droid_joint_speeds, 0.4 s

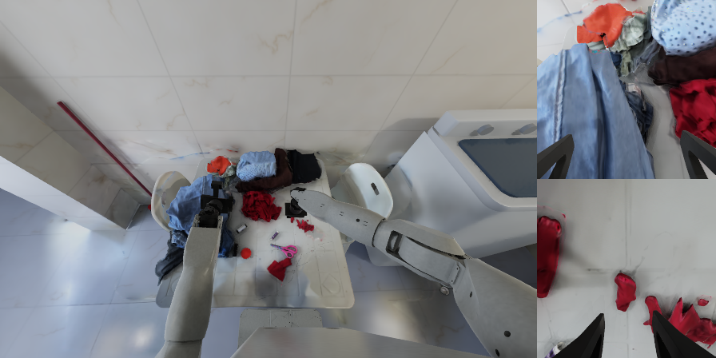R joints -43 -22 78 63 -116 -37 -53, 569 -61 52, 7 1 -100, -1 -100 -1, 39. L joints -7 8 1 -98 -1 41 1, 589 294 201, 78 8 -62, -1 -99 -15, 89. Torso joints -135. Base. Camera 161 61 930, 59 1 -81, 0 -100 -1

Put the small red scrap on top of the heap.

[-0.13, 0.10, 0.25, -0.26, -0.02, -0.01, 0.24, 0.56, 0.00, 0.00, 0.00, 0.00, 0.00, 0.00, 0.00, 0.01, 0.000, 0.000, 0.000, 0.000]
